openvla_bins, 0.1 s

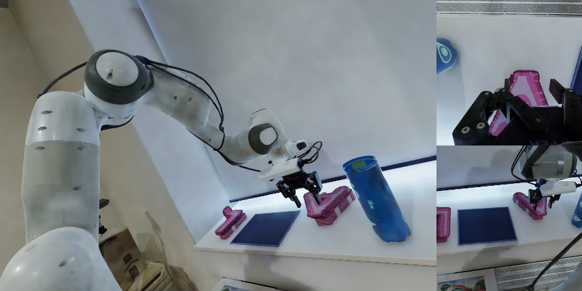R 300 192 673, 48 88 0, -64 35 68, 66. Camera 421, -45 -89 -2

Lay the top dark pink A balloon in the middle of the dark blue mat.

130 134 128 128 128 128 191
